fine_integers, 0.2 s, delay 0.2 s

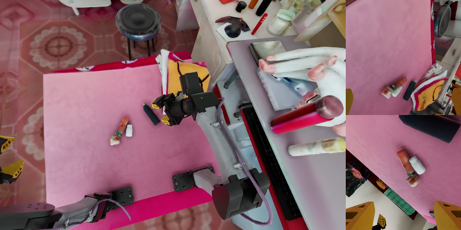R 290 -78 182, 23 62 -75, -72 -41 -56, 55. L 235 408 204, 66 -37 -65, 61 -25 75, 93. Camera 87 -19 776, 29 -17 -94, -22 -97 11
29018,-7786,18154,-21704,10699,958,5528,23490,40838,20401,19651,12584,4974,9300

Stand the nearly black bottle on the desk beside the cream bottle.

32966,-4880,15791,-25426,7658,-934,5427,23493,40824,20400,19650,12583,4973,9300
